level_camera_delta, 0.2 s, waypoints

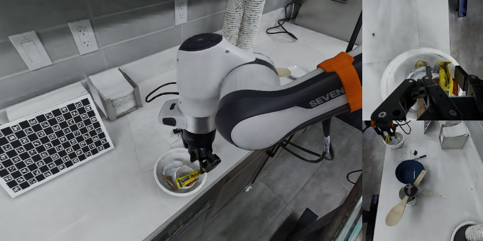R 54 483 283, 6 100 -6, 54 -9 -84, 42. Camera 570, 1 73 68, 100 -1 0

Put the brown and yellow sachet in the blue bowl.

R505517494498501501501
